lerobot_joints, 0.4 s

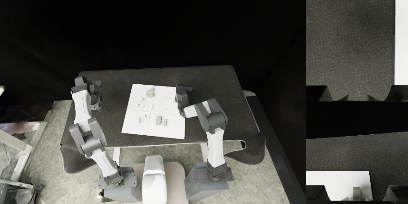R joints 18 121 59 38 26 11, 511 -152 22, 92 -15 -37, -17 -99 0, 32. L joints 19 103 90 -58 10 26, 359 365 138, 37 -5 -93, -14 -99 0, 33. Camera -164 48 996, 55 -1 -84, -5 -100 -3
{"right_j1.pos": 18.0, "right_j2.pos": 121.3, "right_j3.pos": 58.7, "right_j4.pos": 38.3, "right_j5.pos": 25.5, "right_j6.pos": 11.3, "right_grip.pos": 43, "left_j1.pos": 19.0, "left_j2.pos": 103.4, "left_j3.pos": 90.2, "left_j4.pos": -57.5, "left_j5.pos": 9.7, "left_j6.pos": 25.6, "left_grip.pos": 45}

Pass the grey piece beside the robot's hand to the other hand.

{"right_j1.pos": 18.0, "right_j2.pos": 121.3, "right_j3.pos": 58.7, "right_j4.pos": 38.3, "right_j5.pos": 25.5, "right_j6.pos": 11.3, "right_grip.pos": 0, "left_j1.pos": 19.0, "left_j2.pos": 103.4, "left_j3.pos": 90.2, "left_j4.pos": -57.5, "left_j5.pos": 9.7, "left_j6.pos": 25.6, "left_grip.pos": 45}
